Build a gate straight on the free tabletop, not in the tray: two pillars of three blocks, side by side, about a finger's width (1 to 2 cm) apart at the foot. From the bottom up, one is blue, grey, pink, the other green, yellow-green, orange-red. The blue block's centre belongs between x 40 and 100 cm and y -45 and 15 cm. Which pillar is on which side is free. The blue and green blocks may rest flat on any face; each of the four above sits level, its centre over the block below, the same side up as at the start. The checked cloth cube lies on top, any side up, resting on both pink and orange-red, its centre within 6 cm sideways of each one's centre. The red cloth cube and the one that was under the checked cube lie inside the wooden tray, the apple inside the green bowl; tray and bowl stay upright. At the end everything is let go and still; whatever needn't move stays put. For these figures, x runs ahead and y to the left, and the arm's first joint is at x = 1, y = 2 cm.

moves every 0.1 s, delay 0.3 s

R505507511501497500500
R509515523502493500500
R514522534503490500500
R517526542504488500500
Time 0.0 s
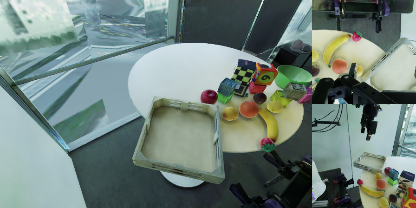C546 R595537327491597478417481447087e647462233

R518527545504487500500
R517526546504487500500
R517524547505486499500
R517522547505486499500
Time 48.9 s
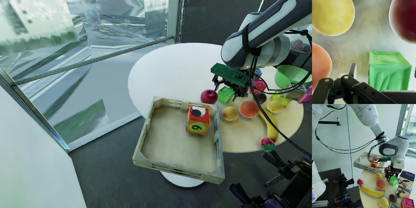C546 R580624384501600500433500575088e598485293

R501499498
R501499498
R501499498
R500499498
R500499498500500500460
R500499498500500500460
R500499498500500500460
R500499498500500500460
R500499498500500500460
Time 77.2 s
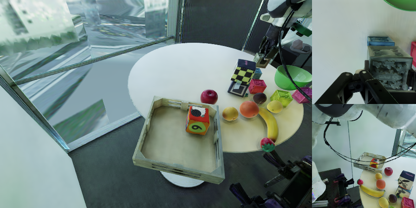C546 R636602428499600500481500402050e628497316

R500499498
R500499498
R500499498
R500504498
R500508498
R500509498
R500512498
R500513499
R500514500
R500514501
R500513502
R500512503
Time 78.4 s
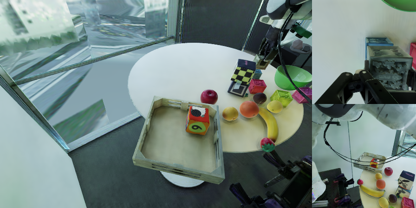C546 R636604427499600498481498402050e628498316

R500511504
R500509505
R500508505
R500506505
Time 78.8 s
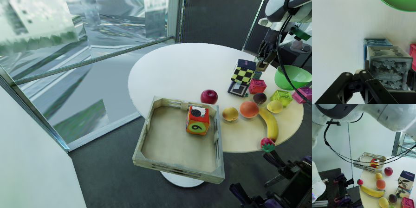C546 R636607427499600497481497402050e627499317

R500505505
R500505505
R500505505
R500505503
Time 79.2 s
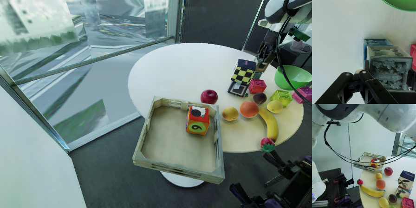C546 R636608426499600497481497402050e627499317

R500504501
hold
hold
hold
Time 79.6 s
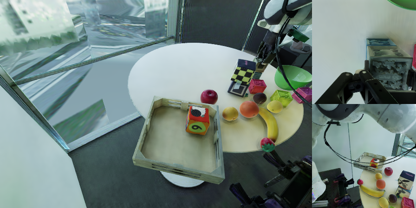C546 R636609428500600499481499402050e627499317

hold
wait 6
R500498500500500500538
R500499500500500500538
R500499500500500500538
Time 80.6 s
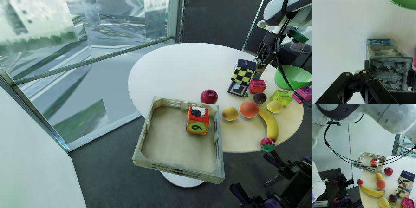C546 R636609428500600500481500402050e627500317

R500499500500500500529
R500499500500500500519
R500499499500500500509
hold
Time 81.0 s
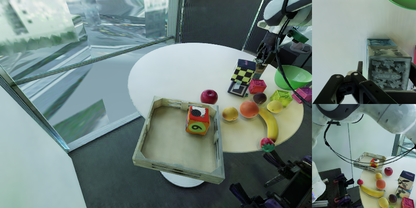C546 R636609428500600500481500402073e627499317

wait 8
R501485497500502500500
R501471495500505500500
R503463487499513500500
R504461478499520500500
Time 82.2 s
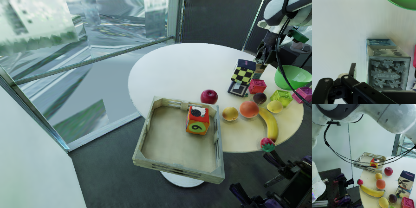C546 R636609428500600500481500402088e627499316

R506470471498526499500
R505480466497528499500
R504490464497529499500
R503495465497529499500
